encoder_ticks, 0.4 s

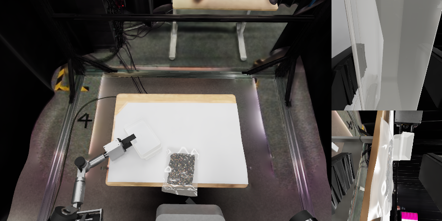R joints 97 -105 -88 -70 -41 -44 -70, 174 -56 11, 70 70 -10, 8 7 99, 68. L joints 41 89 -123 -63 -88 61 9, 500 252 75, 57 -82 -6, 5 -4 100, 53. Camera 56 42 1292, 46 2 -89, 1 -100 -2
3151,848,1049,1257,1581,1549,1251,68,2518,3058,643,1332,1048,2747,2150,53

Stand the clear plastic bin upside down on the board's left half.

3160,874,1012,1267,1645,1565,1218,69,2513,3052,649,1342,1065,2737,2151,72
